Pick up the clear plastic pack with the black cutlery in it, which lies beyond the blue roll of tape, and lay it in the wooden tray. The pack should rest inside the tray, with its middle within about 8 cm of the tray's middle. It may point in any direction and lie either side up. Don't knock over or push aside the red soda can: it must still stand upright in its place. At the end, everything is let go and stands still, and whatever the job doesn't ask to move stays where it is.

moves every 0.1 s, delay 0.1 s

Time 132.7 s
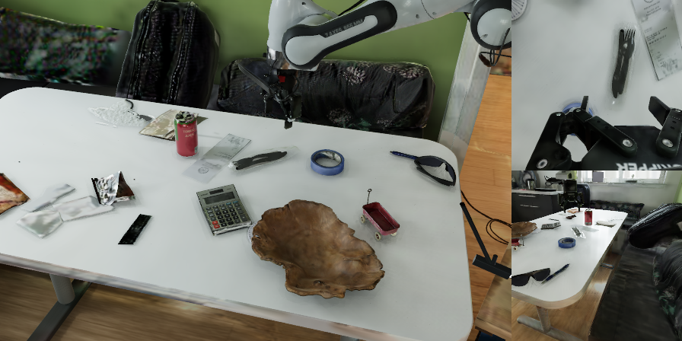C536 R517682555495600502445496584088e620582499

R488509503499509499500
R489508503499508500500
R490508502499507500500
R491508501499507500500
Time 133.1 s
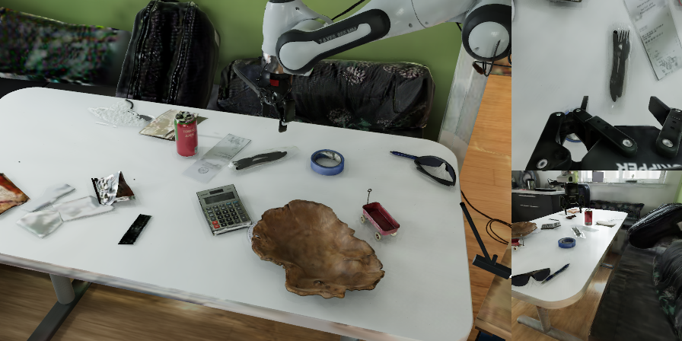C536 R514685556496600502451496587088e618587499

R492507501499507500500
R493505501499506500500
R495503500499505499500
R496500500499503499500
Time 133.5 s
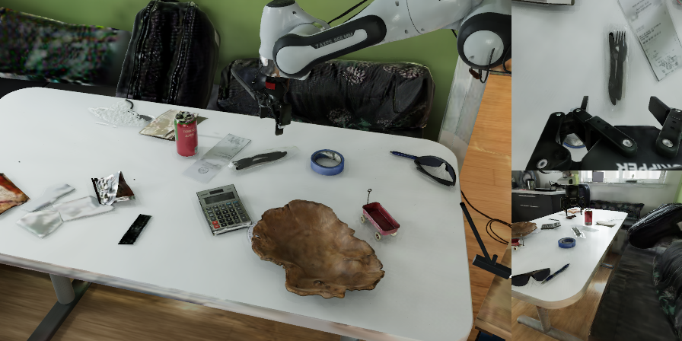C536 R512687557495600502455496589088e617591500

R497499499
R497498499
R498499499
hold
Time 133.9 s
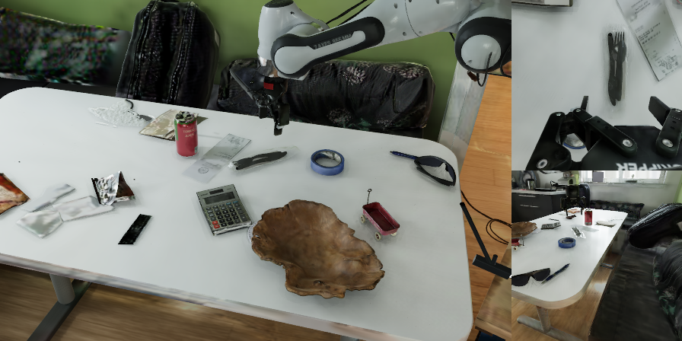C536 R512687557496600502456496590088e617593500

hold
hold
hold
hold
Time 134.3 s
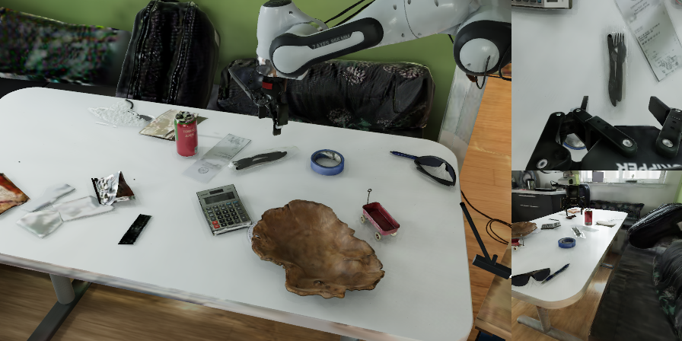C536 R511687557496600502457497590088e616594500

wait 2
R499506501
R497514502500500501500
R493528504501499502500
R490540506502498503500
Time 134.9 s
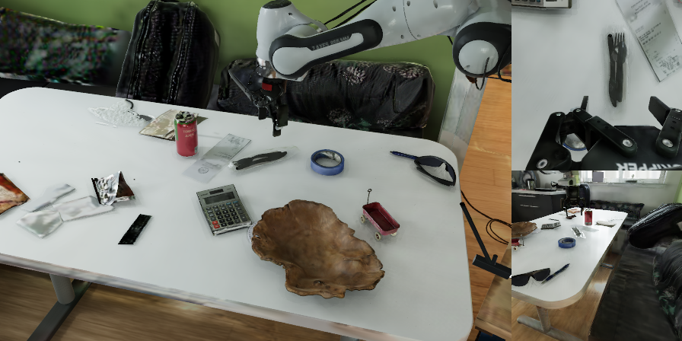C536 R511689557497600501457497590088e616596500

R489538507502497504500
R488540507502497504500
R489537507502496504500
R489532507502496504500
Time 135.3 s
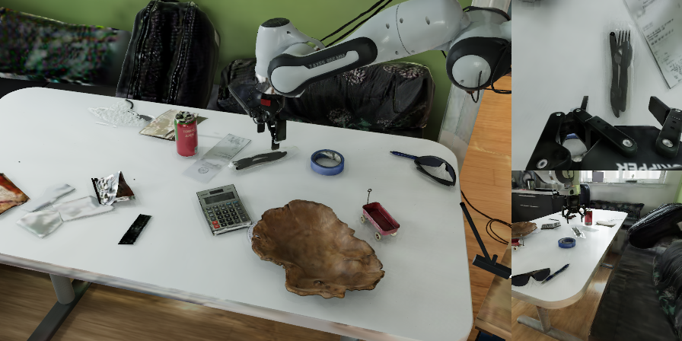C536 R510700557496600502457496590088e615603501

R490525507502496504500
R491521507501497504500
R492517507501497504500
R493515507501497504500
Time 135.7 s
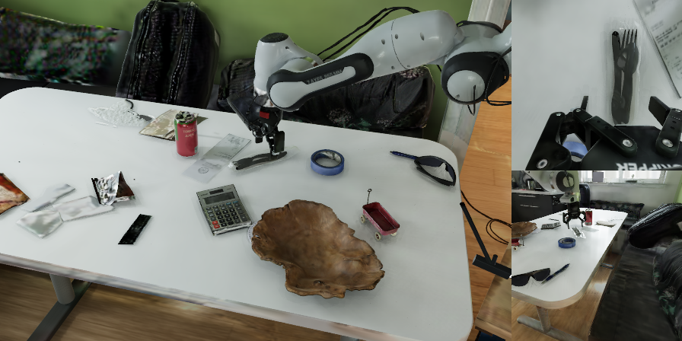C536 R509709557495600503456495590088e614610501

R494513506501497503500
R494511506501498503500
R495510506501498503500
R495510506500498503500
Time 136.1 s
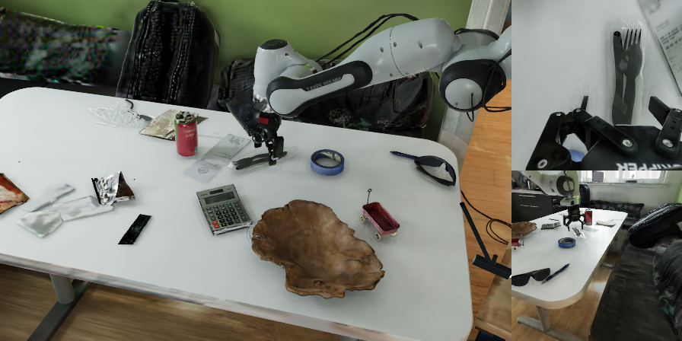C536 R509713557495600503456495589088e614614501

R496510506500498503500
R496508506500498503500
R497505506500498503500
R496502506500498502500
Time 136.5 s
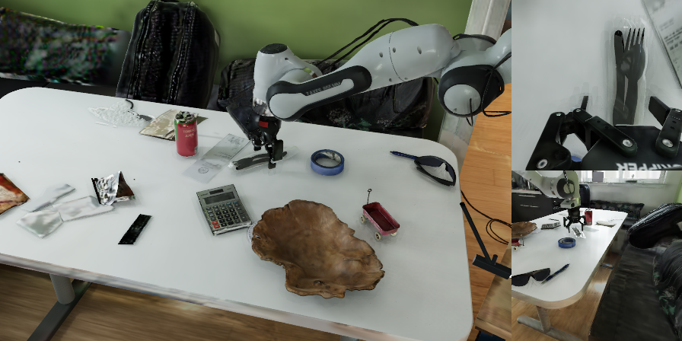C536 R508715558495600504455494589088e614617501

R496500505500498503460
R497500505500498502460e501502502
R499501504500498502460
R499501504500498502460
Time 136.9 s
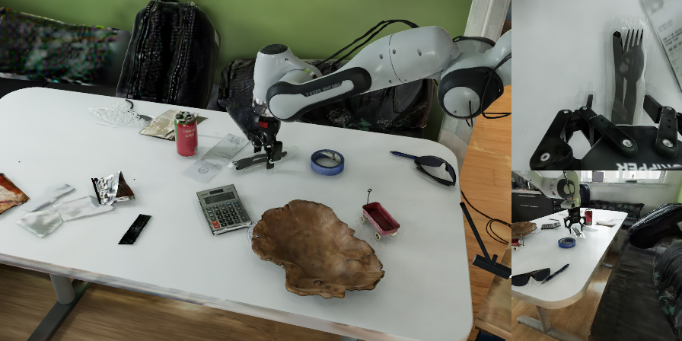C536 R508715558494600504455494589072e614618502

R499501503500499501460
R499501501500499501460
R499502500500500500460
R500502499500500500460
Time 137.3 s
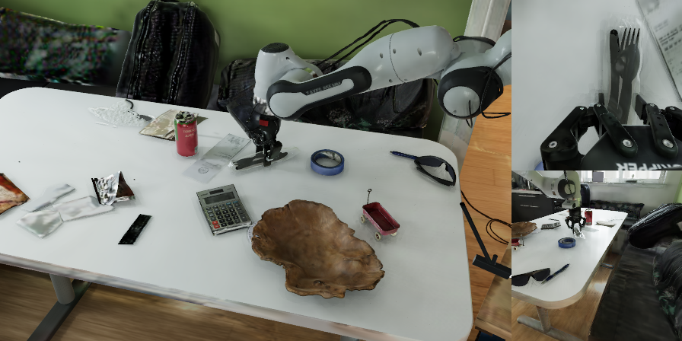C536 R508715559493600504454493589047e614618502

R500502499500500500460e500499500
R500502499500500500460
hold
hold
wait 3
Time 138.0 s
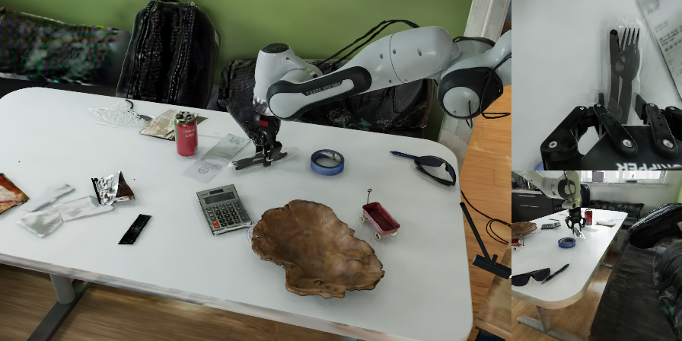C536 R507715559492600504454493589047e614619502

hold
hold
hold
hold
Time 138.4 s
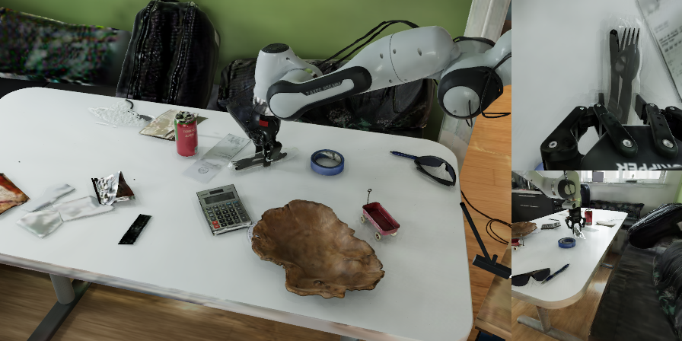C536 R507715559492600503454493588047e615619502

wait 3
R504501498
R506501497
R508501496
R511501495
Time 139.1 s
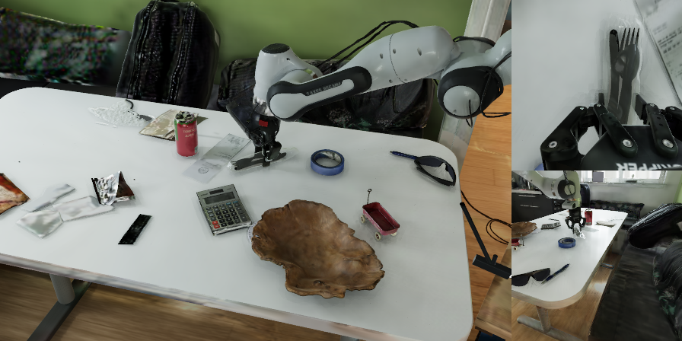C536 R507715559491600504454492588047e614618502

R514501494
R514501494500500498520
R514501494499500497520
R514501494499500497520
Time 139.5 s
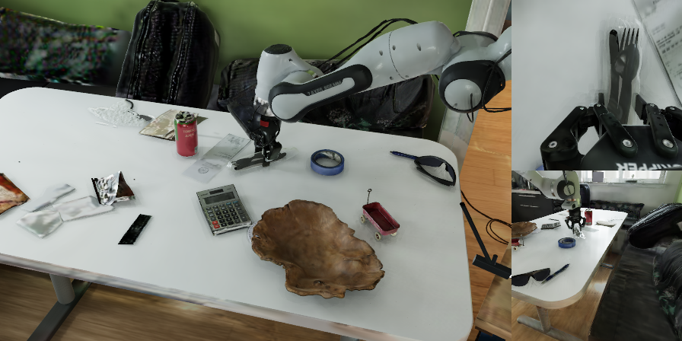C536 R507715559489599504454491589050e614615502

R513499495499500497513
R511498495499500497500
R511497495499500497500
R510497496499500497500
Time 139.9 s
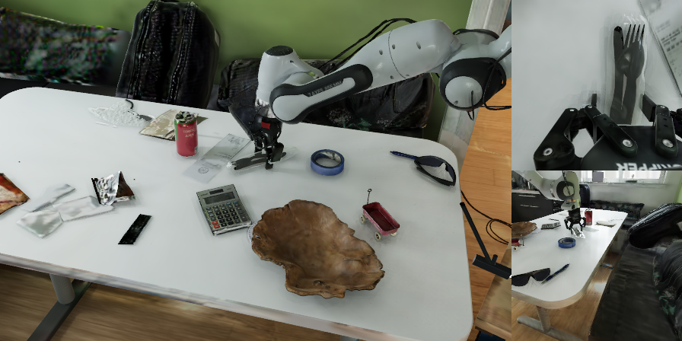C536 R508716558490599504454492589066e614613502

R509497497
R507497499
R504497500
R502499501
